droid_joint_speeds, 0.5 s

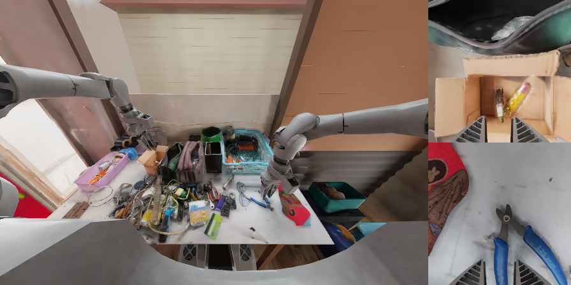R joints 17 -64 -124 -116 -37 49 52, 130 -239 24, 0 0 -100, -30 95 0, 28. L joints -26 60 124 -70 -20 -5 -71, 346 397 167, 13 -12 -98, -98 17 -15, 24. Base. Camera -231 26 579, 84 0 -55, 0 -100 1

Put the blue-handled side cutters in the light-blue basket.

[-0.03, 0.01, 0.00, 0.01, -0.02, -0.02, -0.01, 0.76, -0.12, 0.04, -0.01, -0.04, 0.01, 0.01, -0.10, 0.79, 0.000, 0.000, 0.000]
